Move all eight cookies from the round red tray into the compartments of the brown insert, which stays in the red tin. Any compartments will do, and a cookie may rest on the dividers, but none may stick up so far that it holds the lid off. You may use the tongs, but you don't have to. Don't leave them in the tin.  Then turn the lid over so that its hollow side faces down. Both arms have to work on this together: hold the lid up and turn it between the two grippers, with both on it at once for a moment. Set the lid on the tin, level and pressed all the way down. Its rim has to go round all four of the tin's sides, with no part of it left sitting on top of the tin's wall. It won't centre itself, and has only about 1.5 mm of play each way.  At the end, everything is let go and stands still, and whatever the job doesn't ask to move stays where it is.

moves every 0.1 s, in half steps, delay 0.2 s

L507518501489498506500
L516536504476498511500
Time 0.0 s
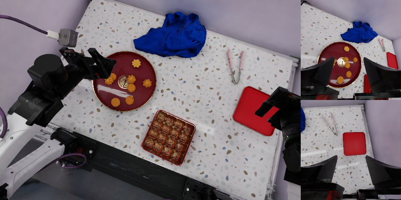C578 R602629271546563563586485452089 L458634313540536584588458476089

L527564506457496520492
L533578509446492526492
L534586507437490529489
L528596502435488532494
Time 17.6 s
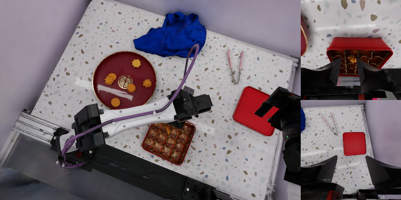C578 R602629271546563563586485452089 L518676263503599510592501460048

L509480502
L504460501
L488430513
L468410525
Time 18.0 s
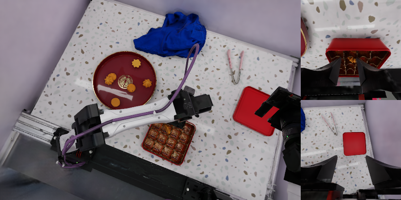C578 R602629271546563563586485452089 L519675264505599511592500460048

L428426551
L398446575497502506500
L376474595498502509505
L374494598498506509505
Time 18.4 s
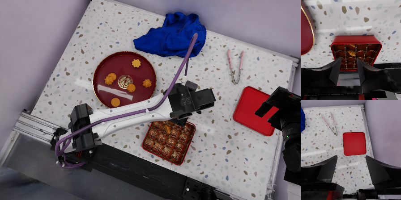C578 R602629271546563563586485452089 L517664267509599512592496461048

L385508592496510507507
L397514588497512503500
L407522586497514500505
L413530583497514497500
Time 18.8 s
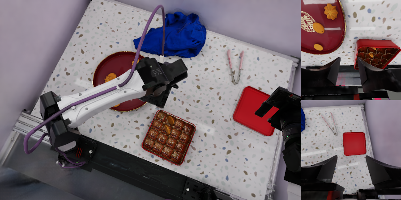C578 R602629271546563563586485452089 L499661281505599512593500464053

L426544574497514497500
L436558566497514497500
L451570556498514496500
L458578551498512496500
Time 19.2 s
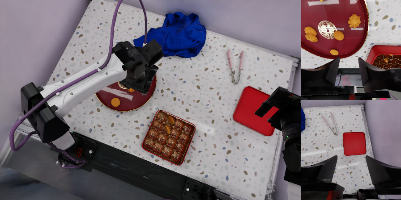C578 R602629271546563563586485452089 L482665295503599512593501463057

L476580538500510494500
L493584529501508493500
L505578515500508494500
L509572511498506496500
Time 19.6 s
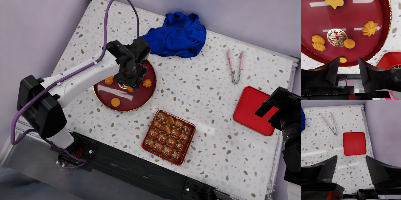C578 R602629271546563563586485452089 L474675302503599511592502461057

L509560511497506497500
L506554505496504499500
L501548501492504500500
L497542497490504502500
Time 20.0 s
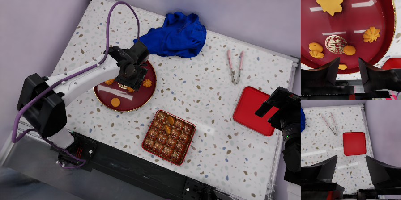C578 R602629271546563563586485452089 L475681303506599515591500459057

L497536497490504502500
L496536496489502503500
L494534495490502505500
L494536495490502505500
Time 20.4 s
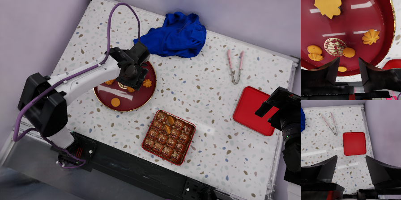C578 R602629271546563563586485452089 L476683304507599515591500459057

L494530495492502503500
L496518496493502502500
L499506499
hold
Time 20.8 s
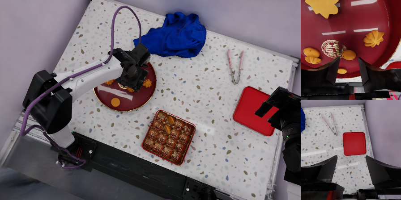C578 R602629271546563563586485452089 L475687303505599512591500458057

hold
hold
hold
hold
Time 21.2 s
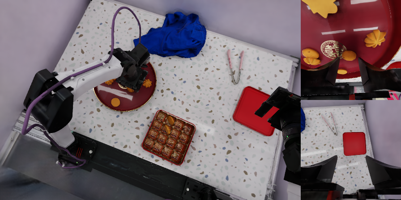C578 R602629271546563563586485452089 L475687303506599510591499458057

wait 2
L500496500
L501496501
L501500501
L501504501
L500506500500500500460
L500506500500500500460
L500504500500500500460
L499504499500498500478
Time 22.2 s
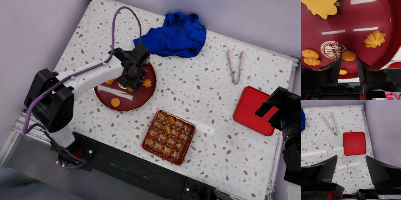C578 R602629271546563563586485452089 L475687304506599510590499457034

L499504499500498500485
L496506499
L496506499
L496506499
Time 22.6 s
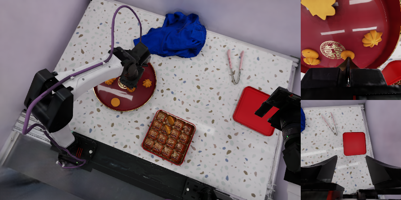C578 R602629271546563563586485452089 L476686303507599510590498457000

L496506499
L496484499
L497462497
L507426474
L518392454
L530372424
L539360402
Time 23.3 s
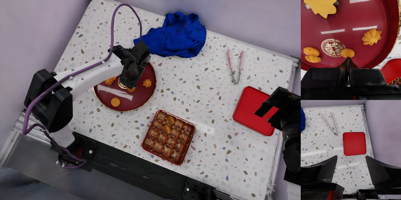C578 R602629271546563563586485452089 L476683303506599508591498458000

L544380382
L542408372501492501500
L540446363500490503500
L544466361500488503500
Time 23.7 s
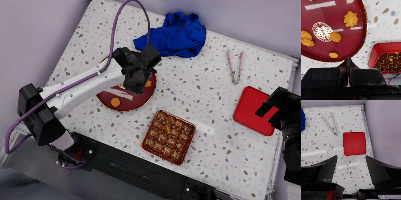C578 R602629271546563563586485452089 L484667290508599510589497455000

L549474365503488500500
L547476367504486498500
L547476369504486498500
L550476372503484497500
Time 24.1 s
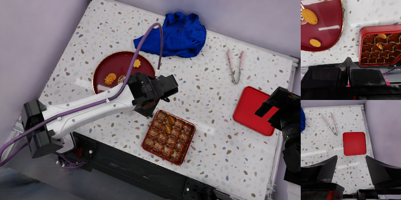C578 R602629271546563563586485452089 L493665268505600508589499454000

L553480380504484496500
L554496386503484500500
L540526409503486503500
L531544428503486506500
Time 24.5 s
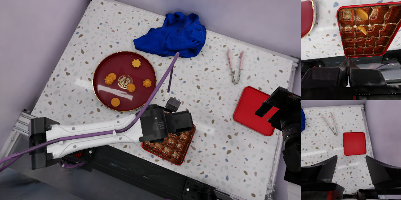C578 R602629271546563563586485452089 L503662247508599508589496454000

L513550463504488504500
L509550487506490500500
L504542501506492497500
L503534503506494497500
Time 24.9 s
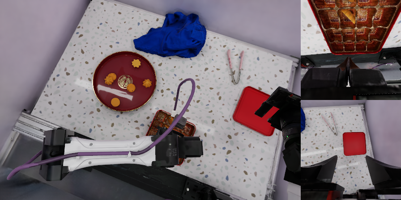C578 R602629271546563563586485452089 L507667235505600508590499456000

L506520503506496497500
L504512504504496498500
L503508503
L500508503
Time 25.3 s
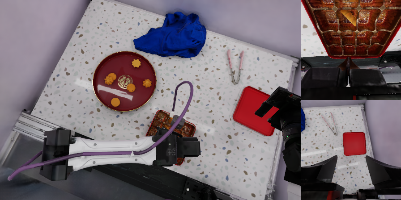C578 R602629271546563563586485452089 L507671235506599508591498458000

L497508503
L499506501
L499504501
L497504503
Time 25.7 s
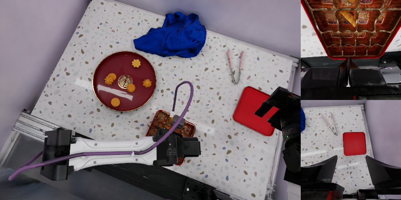C578 R602629271546563563586485452089 L508672235506599509591498459000

L496504502
L496504502
hold
hold
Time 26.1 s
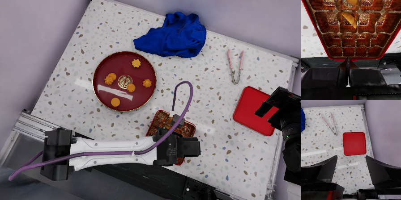C578 R602629271546563563586485452089 L507672235506599510592499460000

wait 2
L500474500
L500448500
L483434533501500499514
L467428565501502499509
L442448601501502501514
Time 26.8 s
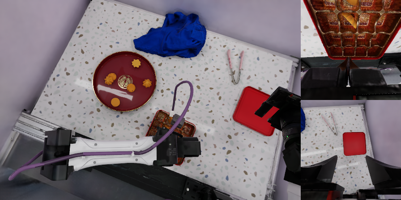C578 R602629271546563563586485452089 L508670235506599511592498460000

L429454627500502500505
L422464632501506499514
L421472626500512500510
L428476619500514497515
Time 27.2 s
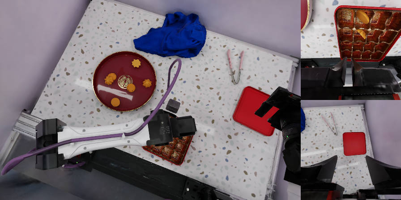C578 R602629271546563563586485452089 L502666251505599511593499464015

L431478619500516497509
L434478619500516494515
L440476618500516492510
L446488611500516492515
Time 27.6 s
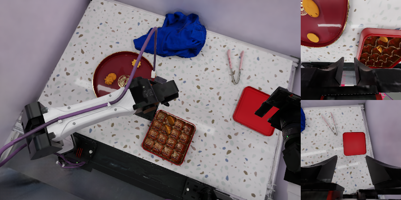C578 R602629271546563563586485452089 L490666271501599511594503465033

L453500607501516490509
L464518595501518490513
L474538587500516492508
L480560574498516493511
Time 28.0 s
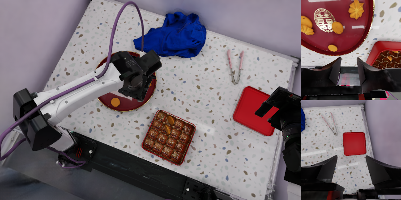C578 R602629271546563563586485452089 L480666289502599511593503464049

L483574566497514494506
L492578544498512493500
L503576532501510490500
L511564518501508490500
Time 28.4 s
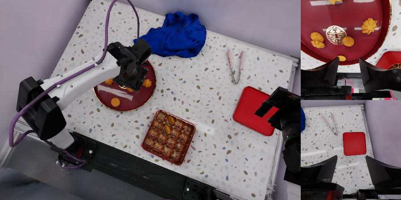C578 R602629271546563563586485452089 L474675300501599511592503462061

L516552515502508489500
L518534516502506489500
L515524514501504490500
L512512511500504492500
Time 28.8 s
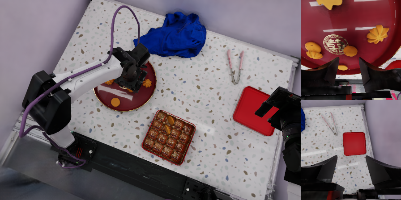C578 R602629271546563563586485452089 L473685302501599511591503460061

L510506507500504492500
L507502504498504493500
L506502503497504494500
L506498503497504494500
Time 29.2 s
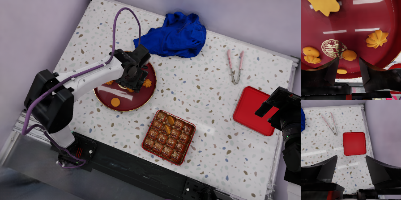C578 R602629271546563563586485452089 L474688303503599512591502459061

L506498503497504494500
L504498504497502494500
L504498504
L504498504
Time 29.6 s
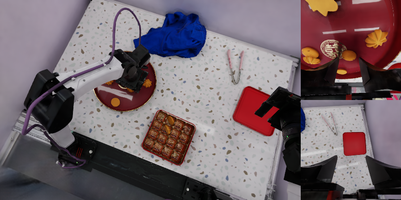C578 R602629271546563563586485452089 L474688303504599511591501458061

L504498504
L504496504
L504496504
L504496504
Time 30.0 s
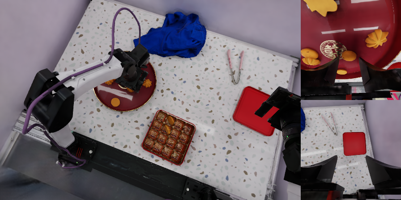C578 R602629271546563563586485452089 L474688303505599510591499458061

L502496504
hold
hold
hold
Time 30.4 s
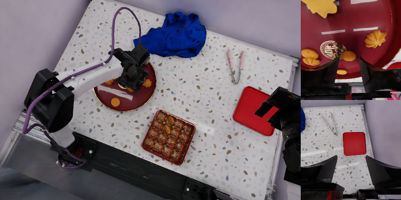C578 R602629271546563563586485452089 L475688303506599510591499458061

L502504504503500500494
L503508508503500500494
L503508506500500500460
L502508504500500500460
L501504501500500500460
L499504501500500500460
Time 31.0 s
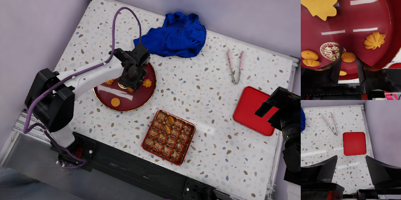C578 R602629271546563563586485452089 L475688304506599511591499458043

L499504501500500500460
L500504500500500500460
L500482500
L500458497
L510422474
L516392447
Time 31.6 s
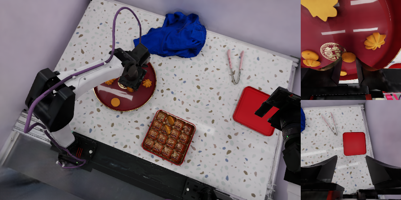C578 R602629271546563563586485452089 L476688304506599511591499458041

L525374411
L532362388
L540378368
L537406357497494503490
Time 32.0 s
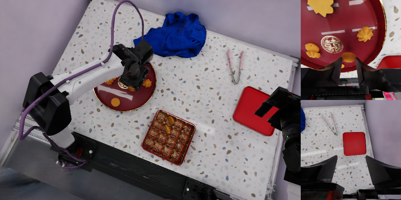C578 R602629271546563563586485452089 L480677300507599511590498457041

L532442350495490506490
L534466349496488507490
L537476354497486506490
L538478358502486504490
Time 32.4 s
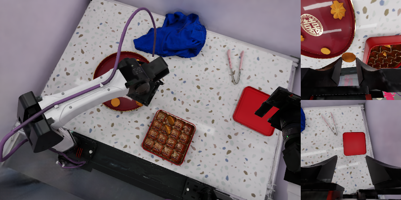C578 R602629271546563563586485452089 L490666280509599510589497454041

L538478361503484503490
L541478364503484503490
L542484372504484501490
L541496380503484506490
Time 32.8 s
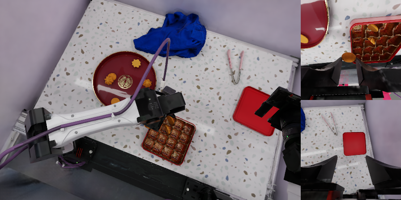C578 R602629271546563563586485452089 L499665258508599508589497454041

L527526403503484508490
L518544424505486510490
L501552460505486507490
L499552483506490505490
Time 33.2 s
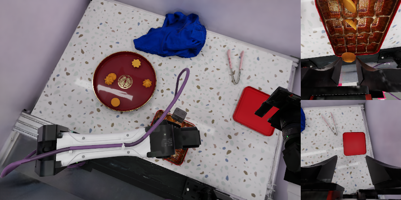C578 R602629271546563563586485452089 L507664240510599508589495455041

L492544500506490503490
L492536503506494503490
L490524502506496503490
L490514502506496503490
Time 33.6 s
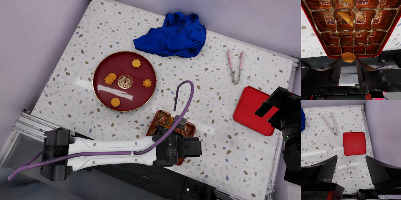C578 R602629271546563563586485452089 L508671234508599508591496458041

L489510503506496505490
L485510502506496505490
L483510501505496507490
L483510501505496507490
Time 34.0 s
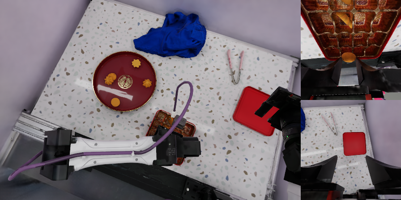C578 R602629271546563563586485452089 L509672234509599508591495458041

L485508502505498507490
L486506501503498506490
L489502500
L490502499
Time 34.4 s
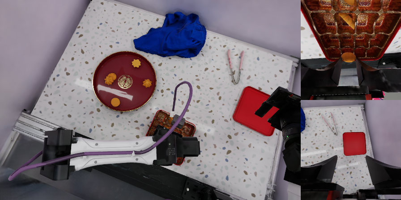C578 R602629271546563563586485452089 L509673235508599510591497460041

L493498499
L496498499
hold
hold
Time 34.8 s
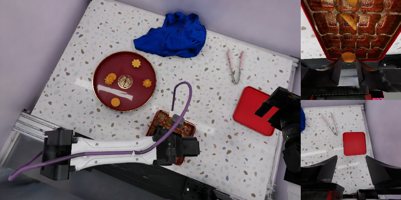C578 R602629271546563563586485452089 L508674235507599511592498461041

hold
hold
hold
hold
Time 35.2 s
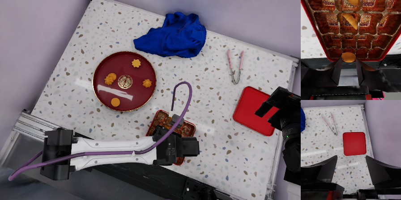C578 R602629271546563563586485452089 L507674235506599511592499461041

L501510499
L501522499
L501522499501502499514
L504514498500502497508
L513506498500502494508
L514504499
L513504498
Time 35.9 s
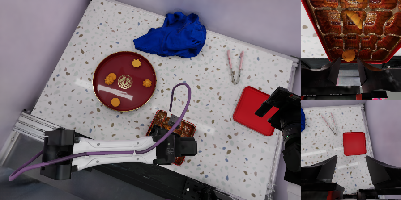C578 R602629271546563563586485452089 L505676235503599510592501460050

L511504500
L510504498
L506482500
L503460500
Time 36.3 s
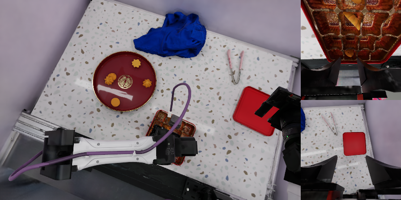C578 R602629271546563563586485452089 L506676235505599511592499460049

L488430513
L473404529
L437414559
L408426584
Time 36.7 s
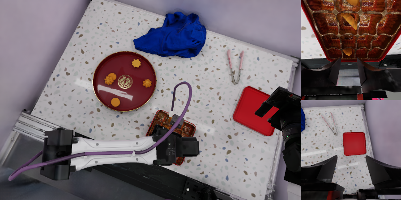C578 R602629271546563563586485452089 L508673235506599511592498460049

L391446606
L382466606501502501500
L389480599500508503506
L395486596499510501506
